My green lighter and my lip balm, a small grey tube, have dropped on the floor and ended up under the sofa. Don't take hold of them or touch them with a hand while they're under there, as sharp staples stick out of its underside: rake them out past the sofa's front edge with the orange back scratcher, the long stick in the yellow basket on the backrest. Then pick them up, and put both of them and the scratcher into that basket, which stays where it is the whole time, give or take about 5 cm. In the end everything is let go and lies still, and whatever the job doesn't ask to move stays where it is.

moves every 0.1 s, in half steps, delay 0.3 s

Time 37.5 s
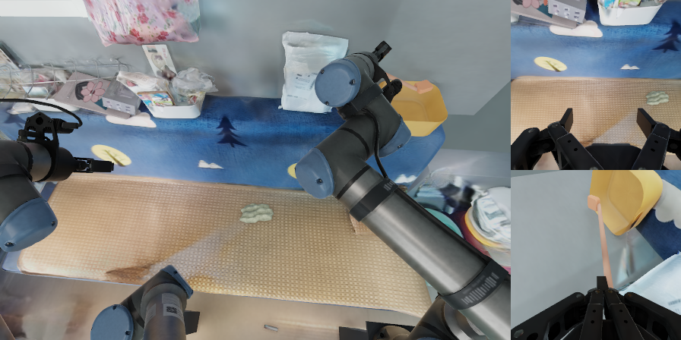C560 R570614395552546572445582487000 L388641336503588547600501492087

hold
R498532510
R501606530497502497500
R506674544496504496500
R511666537494504494500
R507588516
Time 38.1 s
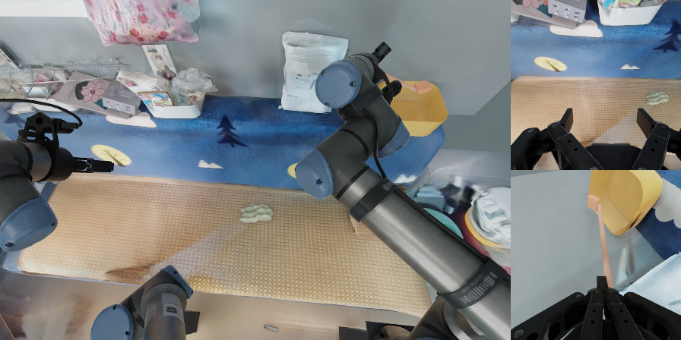C560 R570618396552546573445582488000 L388641336503588547600501492087

R501524504
hold
hold
hold
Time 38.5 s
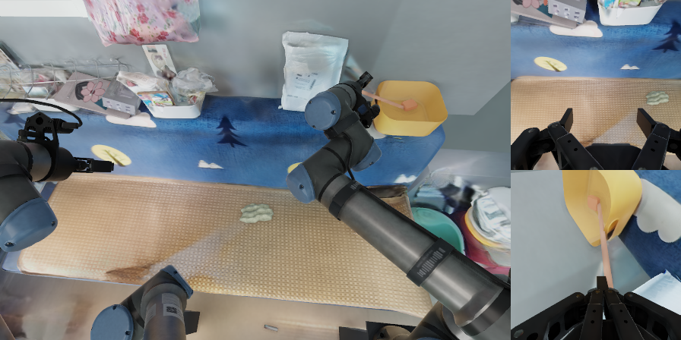C560 R572641401554546570447584486000 L388641336503588547600501492087

R500500500500500500540
R499500499500500500540
R499500499500500500540
R500500497500500500539
R497494491500500500527
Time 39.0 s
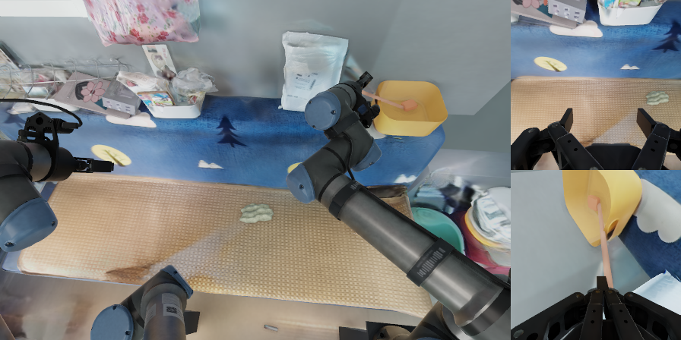C560 R572641401554546570447584487006 L388641336503588547600501492087

R497490486500500500516
R494480470
R492472457
R490466446
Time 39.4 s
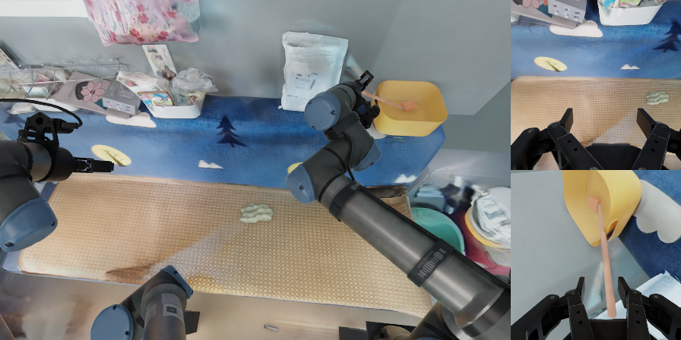C560 R571640400554546570447584486052 L388641336503588547600501492087

R491466447
R492474460
R494482470
R497492486
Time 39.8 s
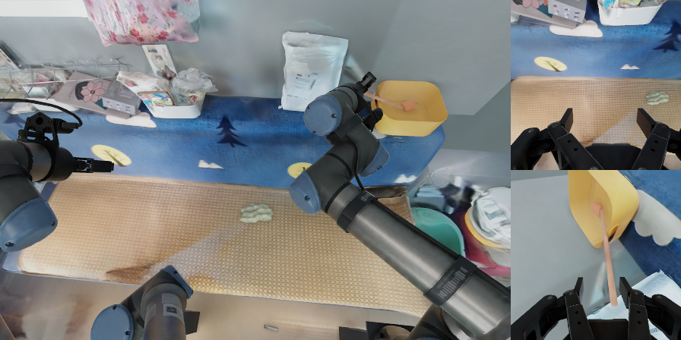C560 R570636393554546570447584486052 L388641336503588547600501492087

R499496493
hold
hold
R486506494499496501500
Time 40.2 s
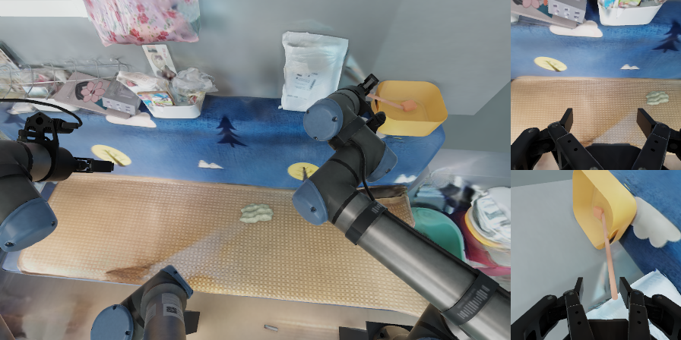C560 R569633388554546570447584486052 L388641336503588547600501492087

R445528475496490504500
R385558444491480508500
R331590407488472511500
R298614367483464514500
R283634326477458514500
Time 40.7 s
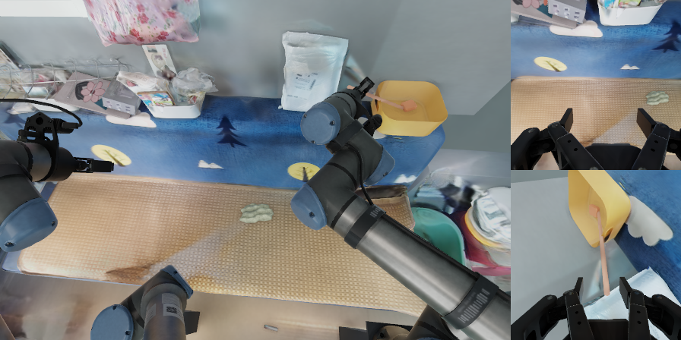C560 R560638384549549572446582481052 L388641336503588547600501492087

R361590376483472508500
R371596355483472505500
R371614314479468504500
R387600334482470504500
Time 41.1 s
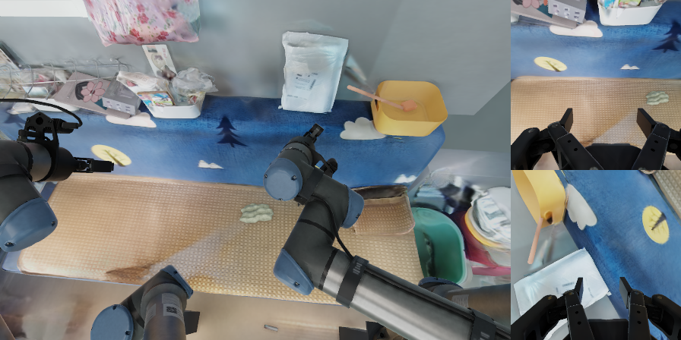C560 R524659357528561574447574459052 L388641336503588547600501492087

R414596327480472502500
R430608303477472500500
R440594325480476500500
R469586338483478497500
